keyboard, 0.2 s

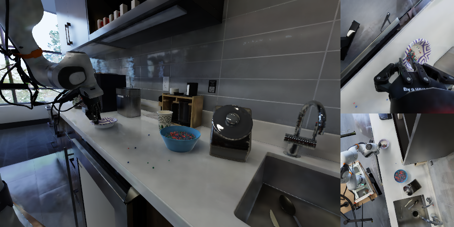R -387 217 722, -1 93 36, -9 -36 93, 34. Camera 433, 1 23 97, 100 -3 0

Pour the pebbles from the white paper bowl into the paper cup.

> d1 f9 w4 x1
